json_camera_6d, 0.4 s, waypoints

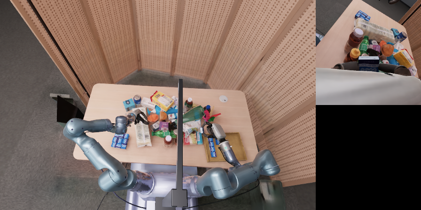R 296 165 1131, -87 11 47, -9 -99 7, 32, tips -26 95 111, -45 125 133, -46 75 91, -54 66 72, -70 68 55. L -72 105 1127, 80 43 41, -21 -44 87, 51, tips -3 88 124, 12 133 140, 18 75 88, 38 80 89, 57 85 83. Camera 1308, 1 -51 -86
{"right": {"position": [0.296, 0.165, 1.131], "rotation": [-0.477, -0.014, -0.879, -0.091, -0.994, 0.065], "gripper": 0.032, "thumb": [-0.026, 0.095, 0.111], "index": [-0.045, 0.125, 0.133], "middle": [-0.046, 0.075, 0.091], "ring": [-0.054, 0.066, 0.072], "little": [-0.070, 0.068, 0.055]}, "left": {"position": [-0.072, 0.105, 1.127], "rotation": [-0.555, 0.788, 0.267, -0.210, -0.444, 0.871], "gripper": 0.051, "thumb": [-0.003, 0.088, 0.124], "index": [0.012, 0.133, 0.140], "middle": [0.018, 0.075, 0.088], "ring": [0.038, 0.080, 0.089], "little": [0.057, 0.085, 0.083]}}

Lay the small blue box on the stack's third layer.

{"right": {"position": [0.164, 0.115, 1.120], "rotation": [-0.053, 0.102, -0.993, 0.052, -0.993, -0.105], "gripper": 0.012, "thumb": [-0.026, 0.094, 0.111], "index": [-0.045, 0.125, 0.133], "middle": [-0.046, 0.075, 0.091], "ring": [-0.054, 0.066, 0.071], "little": [-0.070, 0.068, 0.055]}, "left": {"position": [0.037, 0.099, 1.117], "rotation": [-0.178, 0.970, 0.165, -0.094, -0.184, 0.978], "gripper": 0.058, "thumb": [-0.003, 0.088, 0.124], "index": [0.012, 0.133, 0.140], "middle": [0.018, 0.075, 0.088], "ring": [0.038, 0.080, 0.089], "little": [0.057, 0.085, 0.083]}}
